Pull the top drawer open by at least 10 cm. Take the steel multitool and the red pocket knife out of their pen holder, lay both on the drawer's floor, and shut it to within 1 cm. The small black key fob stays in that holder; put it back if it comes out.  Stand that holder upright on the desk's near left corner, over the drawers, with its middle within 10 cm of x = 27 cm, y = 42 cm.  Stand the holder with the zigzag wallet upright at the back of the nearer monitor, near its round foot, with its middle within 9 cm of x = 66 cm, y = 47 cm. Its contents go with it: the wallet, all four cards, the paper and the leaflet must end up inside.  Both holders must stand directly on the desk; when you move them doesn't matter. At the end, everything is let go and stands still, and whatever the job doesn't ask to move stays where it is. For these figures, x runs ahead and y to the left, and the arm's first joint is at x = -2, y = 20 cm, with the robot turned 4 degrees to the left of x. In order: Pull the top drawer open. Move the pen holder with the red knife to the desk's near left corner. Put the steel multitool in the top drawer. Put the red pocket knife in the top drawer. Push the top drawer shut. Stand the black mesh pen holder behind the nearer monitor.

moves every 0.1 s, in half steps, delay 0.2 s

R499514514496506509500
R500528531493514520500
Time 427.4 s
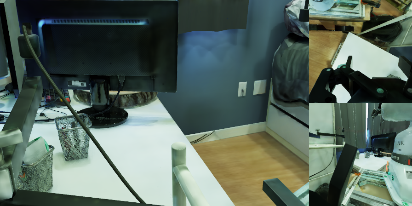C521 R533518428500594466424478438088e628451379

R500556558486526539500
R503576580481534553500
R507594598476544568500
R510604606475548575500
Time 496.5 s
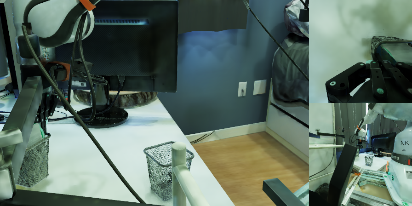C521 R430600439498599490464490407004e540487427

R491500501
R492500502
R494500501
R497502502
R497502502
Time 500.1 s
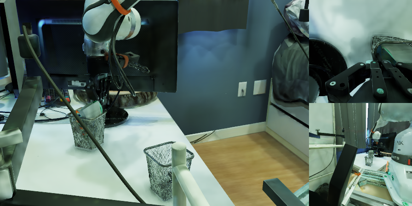C521 R456609499496599490464489407004e550491448

R505508497
R505508497
R505508497
R505508497
R503504498
R500500500
R500500500499500498521
R500500500499500498521
R500500500500500500519
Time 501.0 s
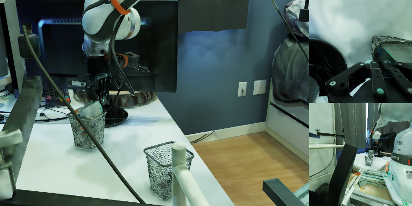C521 R456609499496599490464489407005e550492448

R501496502500500500510
R502494499
R501492497
R499490498
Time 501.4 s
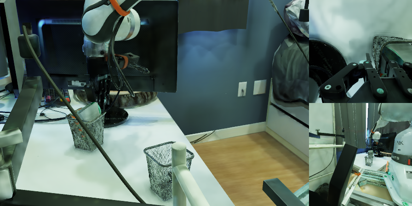C521 R457610499497599489464489407025e550492449

R499488498
R499488498
R499488498
R500488500
R500490500
R502466499
R503444498
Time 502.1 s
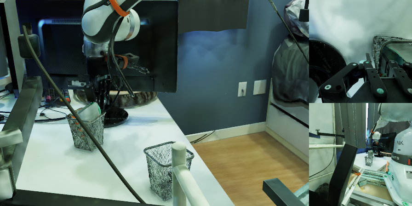C521 R456609499496599490464489407025e550492448

R506408494
R506380490
R510366473497500499510
R510364459497500499510
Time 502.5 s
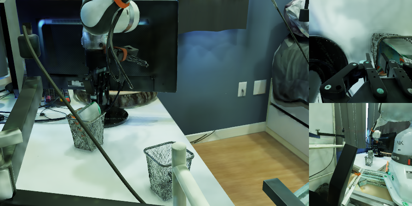C521 R455599500496599490464490407025e552487447

R514388454499502498512
R520414451498502497505
R522456463
R520486474498504497500
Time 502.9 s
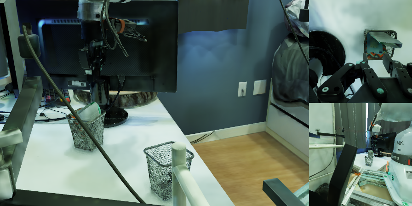C521 R454579495495599490466489407039e555479443

R517506485498506497500
R515512491498506497500
R512510493499506498500
R510508494499506498500
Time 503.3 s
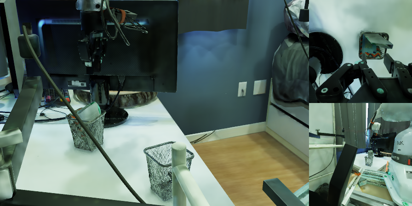C521 R455576493496599490467489406040e557476441

R509506495
R506502499
hold
R499496503
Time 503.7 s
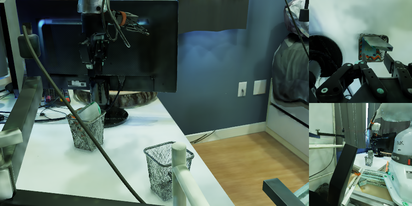C521 R457578492497599489465489407040e557476441

R497498502
R497500502
hold
hold
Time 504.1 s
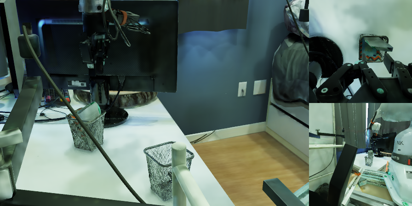C521 R457577492497599489464489407040e557475440

hold
hold
hold
hold
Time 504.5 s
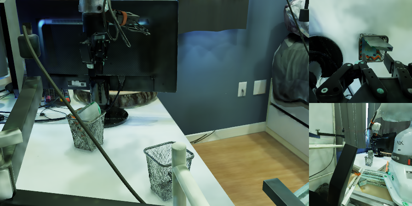C521 R457577492496599489464489407040e557475441

hold
hold
hold
hold
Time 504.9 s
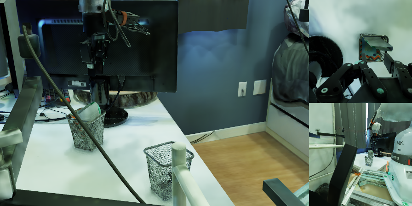C521 R457577492496599489464489407040e557475441

hold
hold
hold
hold
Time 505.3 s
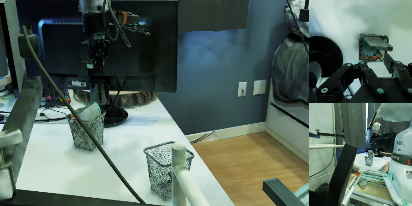C521 R457577492496599489464489407040e557475441

hold
hold
hold
hold
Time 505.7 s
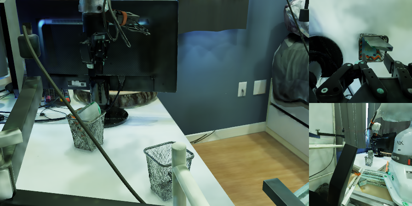C521 R457577492496599489464489407040e557475441

done
